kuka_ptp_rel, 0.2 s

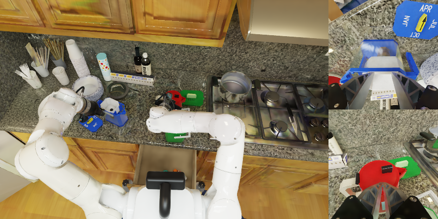R joints 33 -82 -31 -97 160 -21 -75, 579 -31 182, 79 -25 -56, -31 -95 0, 0. L joints -72 -58 104 -89 65 -24 41, 501 365 169, 41 -23 -88, 48 88 -1, 29. Camera -104 6 1113, 55 1 -83, 3 -100 1

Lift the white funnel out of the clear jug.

L: PTP_REL {A1 -1.71, A2 -1.95, A3 -1.86, A4 -2.96, A5 -3.95, A6 -2.05, A7 -3.46}
L: GRIP(29.9)
